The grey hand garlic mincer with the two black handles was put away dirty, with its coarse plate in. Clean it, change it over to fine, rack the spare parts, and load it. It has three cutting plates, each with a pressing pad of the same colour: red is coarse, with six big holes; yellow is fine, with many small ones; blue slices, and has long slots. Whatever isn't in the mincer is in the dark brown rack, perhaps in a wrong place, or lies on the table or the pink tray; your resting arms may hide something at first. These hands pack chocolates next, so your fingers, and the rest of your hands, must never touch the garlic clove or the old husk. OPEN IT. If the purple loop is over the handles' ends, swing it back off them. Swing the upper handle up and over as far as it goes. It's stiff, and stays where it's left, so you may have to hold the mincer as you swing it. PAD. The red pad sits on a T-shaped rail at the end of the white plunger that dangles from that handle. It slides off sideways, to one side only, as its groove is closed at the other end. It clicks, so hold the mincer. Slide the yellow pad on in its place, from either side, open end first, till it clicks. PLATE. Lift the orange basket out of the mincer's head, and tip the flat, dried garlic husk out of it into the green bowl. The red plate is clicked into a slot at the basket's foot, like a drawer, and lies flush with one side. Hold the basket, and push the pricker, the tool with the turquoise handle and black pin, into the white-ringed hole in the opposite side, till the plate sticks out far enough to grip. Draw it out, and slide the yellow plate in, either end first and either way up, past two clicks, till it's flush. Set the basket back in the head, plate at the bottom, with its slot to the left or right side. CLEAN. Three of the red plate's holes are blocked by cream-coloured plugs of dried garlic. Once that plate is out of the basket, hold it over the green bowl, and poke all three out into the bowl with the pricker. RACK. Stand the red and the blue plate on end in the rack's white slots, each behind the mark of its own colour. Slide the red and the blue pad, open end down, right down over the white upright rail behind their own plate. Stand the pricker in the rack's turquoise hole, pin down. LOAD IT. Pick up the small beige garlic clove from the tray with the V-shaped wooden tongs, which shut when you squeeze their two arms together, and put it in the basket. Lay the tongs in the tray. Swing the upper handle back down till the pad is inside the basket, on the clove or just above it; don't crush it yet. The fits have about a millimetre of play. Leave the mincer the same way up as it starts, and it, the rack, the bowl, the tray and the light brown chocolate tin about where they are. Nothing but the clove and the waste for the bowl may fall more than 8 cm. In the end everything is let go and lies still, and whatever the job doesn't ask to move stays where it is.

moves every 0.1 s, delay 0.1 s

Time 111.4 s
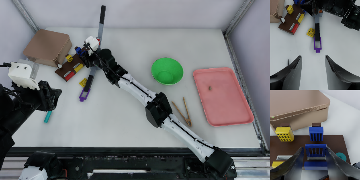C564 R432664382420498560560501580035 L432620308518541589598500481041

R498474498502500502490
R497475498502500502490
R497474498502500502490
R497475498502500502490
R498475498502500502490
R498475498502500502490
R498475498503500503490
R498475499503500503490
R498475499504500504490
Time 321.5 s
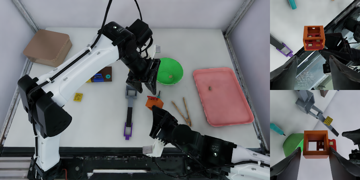C564 R519647297437549561447416512046 L514633312554583486575445463057

hold
L503503498
L506507495500501500500
L509511494
L509514495
L508514498
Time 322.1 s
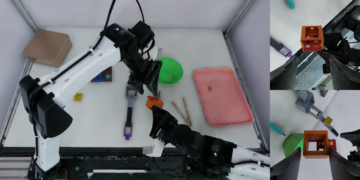C564 R519647297437549561446416511046 L515634310554583485574445461057

L506510501
L506509502
L506510502
L506512501
L507513501500497501500
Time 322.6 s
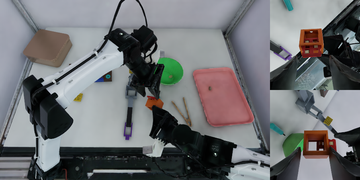C564 R519647297437549561446416511046 L517637309554583484573445460057

L506512501500497501500
L504510502500497501500
L502509503500497501500
L501508503500497502500
L501508503500497502500
